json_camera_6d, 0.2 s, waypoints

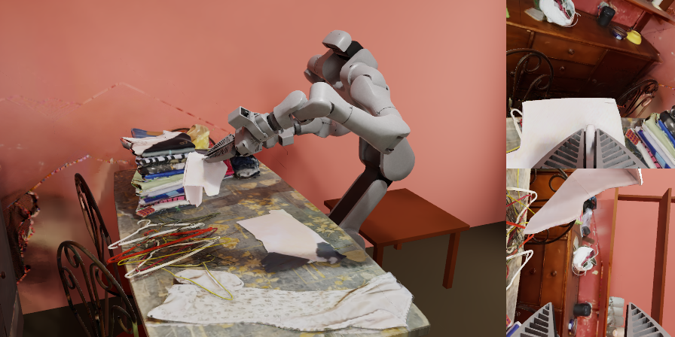R -61 -90 1873, -88 29 -38, -9 -88 -46, 68. L -137 -34 1532, -80 41 43, -1 -74 68, 8. Camera 888, 0 -94 -34
{"right": {"position": [-0.061, -0.090, 1.873], "rotation": [0.467, 0.372, -0.802, -0.088, -0.883, -0.460], "gripper": 0.068}, "left": {"position": [-0.137, -0.034, 1.532], "rotation": [-0.598, -0.537, -0.594, -0.013, -0.735, 0.678], "gripper": 0.008}}

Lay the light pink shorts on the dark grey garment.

{"right": {"position": [-0.063, -0.084, 1.834], "rotation": [0.504, 0.521, -0.689, 0.015, -0.803, -0.596], "gripper": 0.067}, "left": {"position": [-0.156, -0.059, 1.572], "rotation": [-0.598, -0.546, -0.587, 0.065, -0.762, 0.644], "gripper": 0.000}}
